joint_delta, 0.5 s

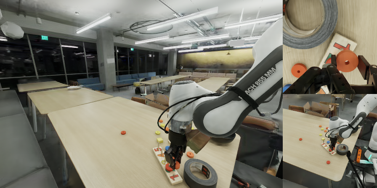R joints 3 -11 24 -152 6 143 26, 375 186 85, 0 0 -100, 6 100 0, 36. Camera 201 562 488, 68 -69 -25, -71 -70 -1

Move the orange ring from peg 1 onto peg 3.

R444578476578447496646464
